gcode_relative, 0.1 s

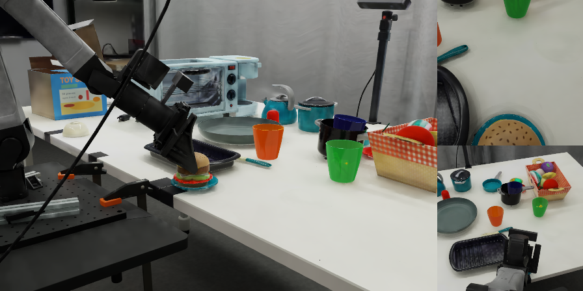R 311 -158 51, 70 -40 -59, -49 -87 0, 73. Camera -220 -892 328, 62 74 -26, 77 -64 0

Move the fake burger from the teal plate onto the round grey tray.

G4 P0
